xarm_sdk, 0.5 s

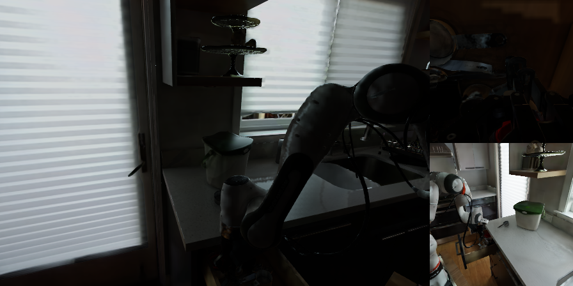R 465 209 -91, 0 0 -100, 8 100 0, 18. Camera 45 605 541, 76 -57 -30, -59 -80 3
arm.set_servo_cartesian([464.8, 208.6, -91.5, 179.9, -0.1, 175.3])
arm.set_gripper_position(173)

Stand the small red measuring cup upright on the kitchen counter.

arm.set_servo_cartesian([456.4, 211.1, -41.0, 180.0, -0.1, 175.3])
arm.set_gripper_position(0)
